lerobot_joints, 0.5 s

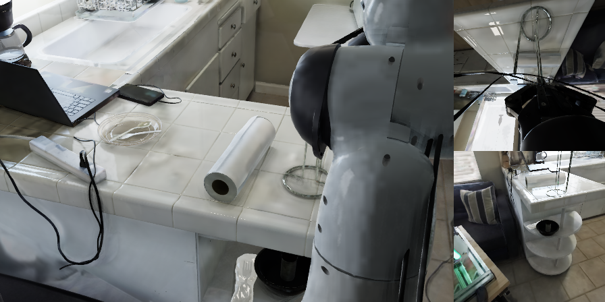R joints -9 9 -20 -97 47 104 -99, 627 -151 576, 37 56 -74, -84 55 0, 5. Camera -293 185 1037, 83 -12 -55, -15 -99 0
{"j1.pos": -9.4, "j2.pos": 8.8, "j3.pos": -20.4, "j4.pos": -97.2, "j5.pos": 46.9, "j6.pos": 103.7, "j7.pos": -99.4, "grip.pos": 6}

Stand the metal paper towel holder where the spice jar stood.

{"j1.pos": -9.9, "j2.pos": 8.3, "j3.pos": -20.7, "j4.pos": -86.2, "j5.pos": 45.3, "j6.pos": 95.4, "j7.pos": -91.5, "grip.pos": 0}
